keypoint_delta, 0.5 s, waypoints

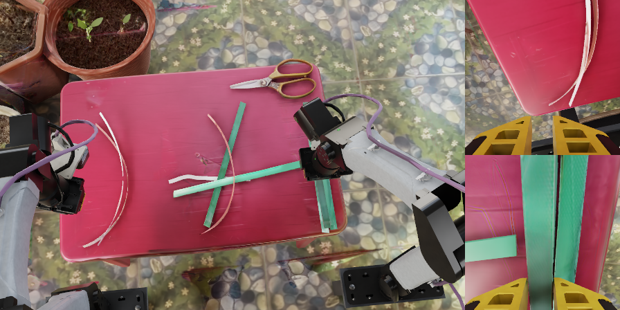R 189 986 273, -2 100 6, 99 1 10, 14. L -317 882 183, 0 100 0, 98 0 -20, 11. Camera 1013, 0 95 30, 100 0 0

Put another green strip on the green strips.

R501505501517501502488500499 L500500500496500501504500499
